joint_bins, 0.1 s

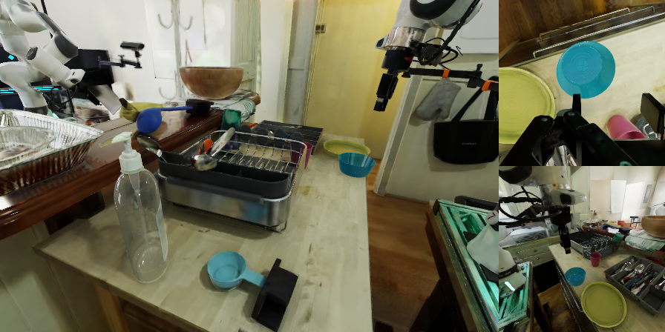R joints -13 -28 -27 -144 -2 119 -23, 324 -237 225, 9 15 -98, 21 96 17, 63. Camera 383 616 387, 36 -82 -45, -91 -42 3

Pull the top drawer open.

126 132 125 126 129 132 132 166
